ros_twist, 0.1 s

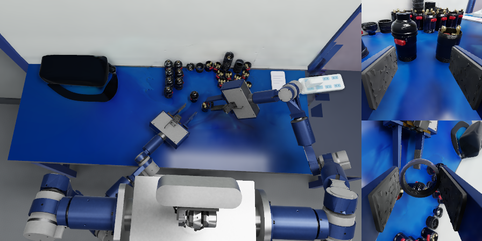R 436 -79 169, 10 74 -67, 51 54 67, 39. L 448 9 41, 76 -61 -24, -63 -78 2, 54. Camera 1 37 1297, 30 0 -95, 5 -100 1

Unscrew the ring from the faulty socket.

right_twist: {linear: {x: 0.000, y: 0.000, z: 0.000}, angular: {x: 0.00, y: 0.00, z: 0.00}}
right_gripper: {position: 0.000}
left_twist: {linear: {x: 0.002, y: 0.032, z: 0.003}, angular: {x: 0.02, y: -0.03, z: -0.01}}
left_gripper: {position: 0.054}
